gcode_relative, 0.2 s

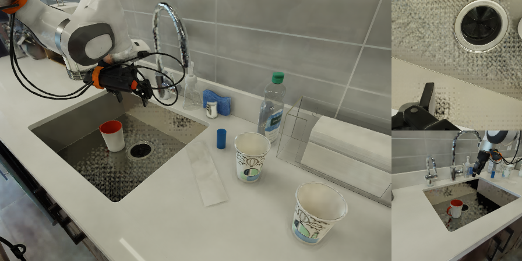R 586 151 95, 15 17 -97, -44 89 8, 88. Camera 219 -460 498, 58 53 -62, 64 -76 -5

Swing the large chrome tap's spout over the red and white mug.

G91 G1 X14.2 Y-29.9 Z33.9 A1.2 B-3.0 C3.7 S88.4
